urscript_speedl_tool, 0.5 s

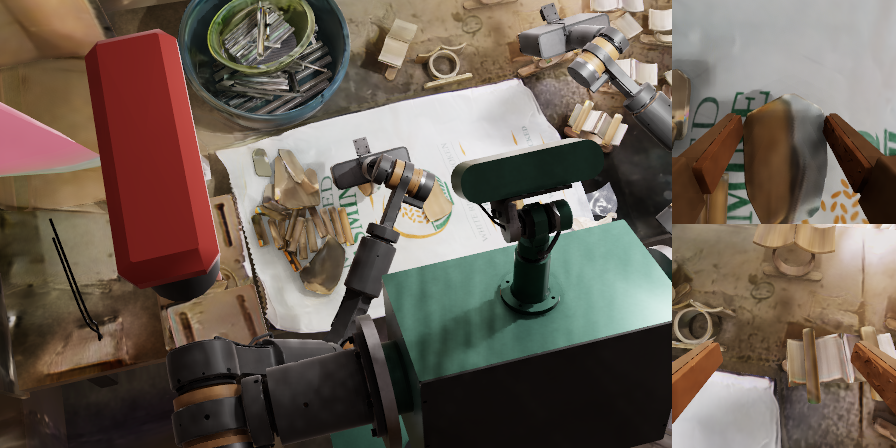R 406 1361 921, -22 78 58, 94 0 34, 72. L 55 1452 668, -7 90 43, 96 -5 26, 46. Camera 1524, 0 94 35, 100 0 0

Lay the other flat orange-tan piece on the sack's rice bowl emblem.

speedl(in_tool([0.000, 0.000, 0.000, 0.00, 0.00, 0.00]), a=5) # right
rq_move(1) # right
speedl(in_tool([-0.114, 0.089, -0.030, -0.13, -0.07, 0.00]), a=5) # left
rq_move(109) # left
